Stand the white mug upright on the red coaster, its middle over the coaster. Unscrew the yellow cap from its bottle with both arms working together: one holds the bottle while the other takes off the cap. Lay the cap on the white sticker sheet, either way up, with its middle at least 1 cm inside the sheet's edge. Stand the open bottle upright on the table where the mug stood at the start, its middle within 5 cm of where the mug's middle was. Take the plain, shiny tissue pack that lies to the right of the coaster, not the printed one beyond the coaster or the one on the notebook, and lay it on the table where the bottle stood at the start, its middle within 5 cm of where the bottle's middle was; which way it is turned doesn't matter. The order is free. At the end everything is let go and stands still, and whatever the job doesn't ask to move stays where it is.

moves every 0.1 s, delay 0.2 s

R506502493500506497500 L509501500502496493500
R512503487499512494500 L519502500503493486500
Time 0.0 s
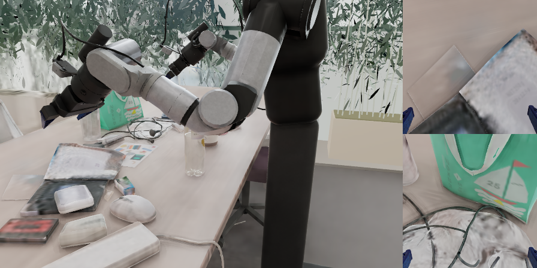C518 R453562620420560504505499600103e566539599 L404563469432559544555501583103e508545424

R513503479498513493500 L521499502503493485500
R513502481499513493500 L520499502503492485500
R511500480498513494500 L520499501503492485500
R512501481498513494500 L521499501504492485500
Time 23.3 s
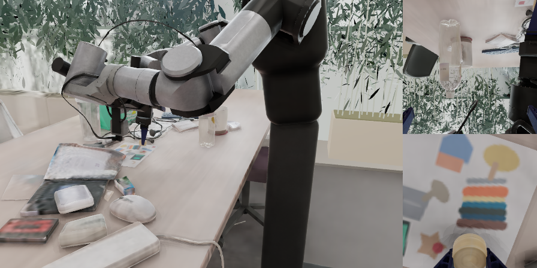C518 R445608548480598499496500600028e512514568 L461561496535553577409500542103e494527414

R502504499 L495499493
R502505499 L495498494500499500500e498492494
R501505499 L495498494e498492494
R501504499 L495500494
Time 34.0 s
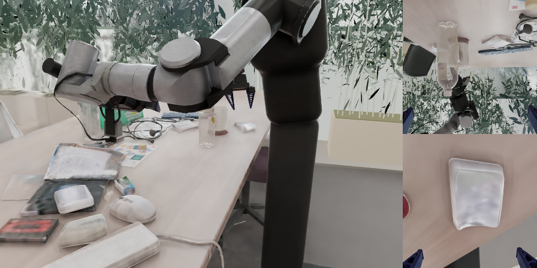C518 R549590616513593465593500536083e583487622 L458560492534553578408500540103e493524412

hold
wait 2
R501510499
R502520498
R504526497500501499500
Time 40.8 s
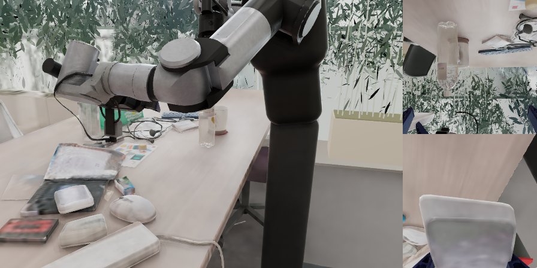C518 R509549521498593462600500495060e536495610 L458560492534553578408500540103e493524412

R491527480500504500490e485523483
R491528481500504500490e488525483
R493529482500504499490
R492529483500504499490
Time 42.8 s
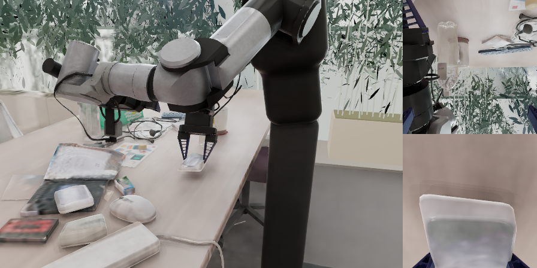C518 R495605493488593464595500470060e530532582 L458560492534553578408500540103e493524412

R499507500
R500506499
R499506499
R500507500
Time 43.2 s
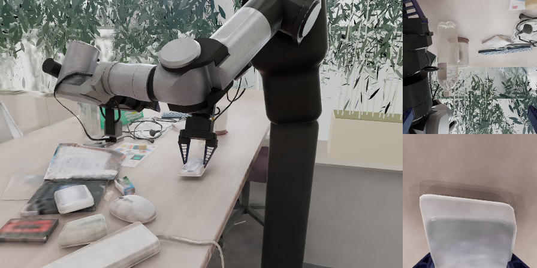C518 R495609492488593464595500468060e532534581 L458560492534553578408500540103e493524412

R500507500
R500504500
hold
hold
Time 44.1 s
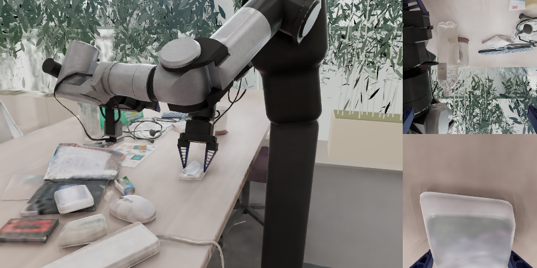C518 R495611492488593464595500468074e532535581 L458560492534553578408500540103e493524412

R496450500
R498445500
R498465500e495493501
R497488500e501502498
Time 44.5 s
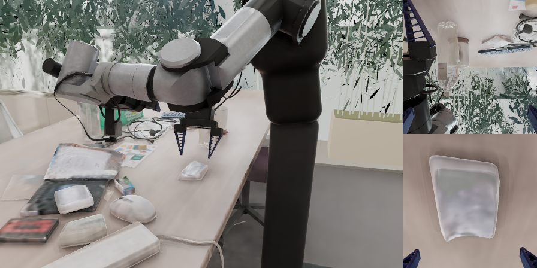C518 R496596492489593465595499468089e529531582 L458560492534553578408500540103e493524412

hold
hold
hold
hold
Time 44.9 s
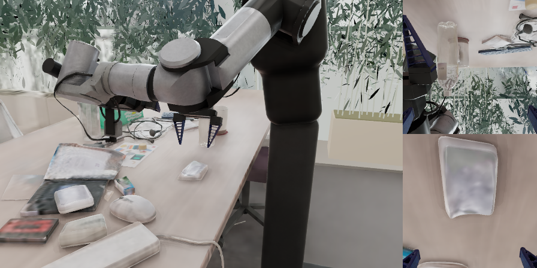C518 R495590492488593464595500468089e528529583 L458560492534553578408500540103e493524412

hold
hold
hold
hold
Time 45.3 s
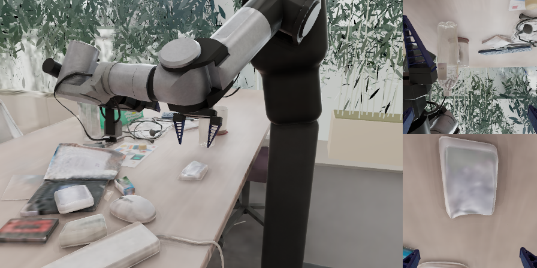C518 R495590492488593464595500468089e528529583 L458560492534553578408500540103e493524412

hold
hold
hold
hold
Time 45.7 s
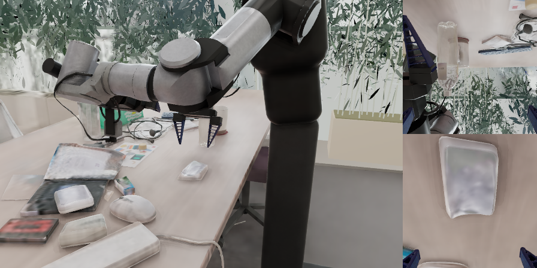C518 R495590492488593464595500468089e528529583 L458560492534553578408500540103e493524412

hold
hold
hold
hold
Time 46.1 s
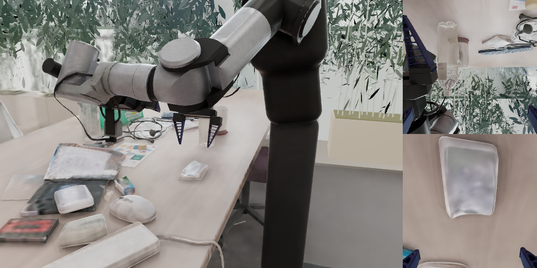C518 R495590492488593464595500468089e528529583 L458560492534553578408500540103e493524412

done
